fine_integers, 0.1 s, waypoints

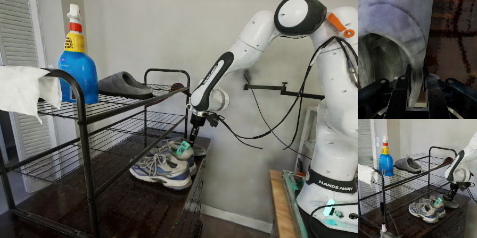R 529 -179 44, 18 1 -98, 13 -99 2, 17. Camera 276 681 434, 35 -90 -28, -93 -37 5
52940,-17865,4358,31173,2106,2776,1711

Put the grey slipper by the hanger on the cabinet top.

52834,-17822,4393,31205,1857,2720,3472
